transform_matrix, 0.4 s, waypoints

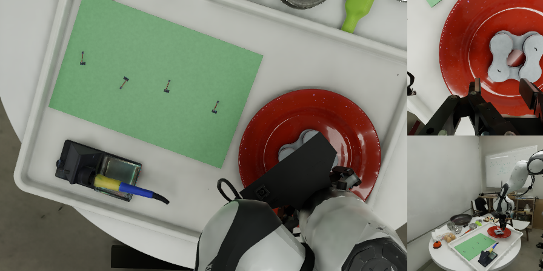R 525 -185 73, -1 1 -100, 63 -78 -1, 55. Camera 725 -34 855, -15 2 -99, 2 -100 -3
matrix: 0.777 0.629 -0.006 0.525 0.629 -0.777 0.009 -0.185 0.001 -0.011 -1.000 0.073; gripper: 0.055

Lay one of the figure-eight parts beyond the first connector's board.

matrix: 0.787 0.617 0.000 0.532 0.617 -0.787 -0.005 -0.185 -0.003 0.004 -1.000 0.067
